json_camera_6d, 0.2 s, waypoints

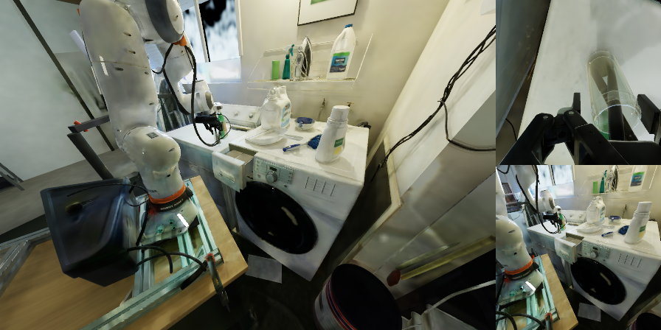R -223 -224 1000, 12 66 74, -96 -11 26, 61. Camera 446, -6 -83 -56
{"arm": {"position": [-0.223, -0.224, 1.000], "rotation": [-0.252, 0.746, -0.616, -0.960, -0.113, 0.256], "gripper": 0.061}}

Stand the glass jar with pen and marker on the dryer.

{"arm": {"position": [-0.223, -0.237, 0.989], "rotation": [-0.249, 0.748, -0.615, -0.960, -0.108, 0.257], "gripper": 0.069}}
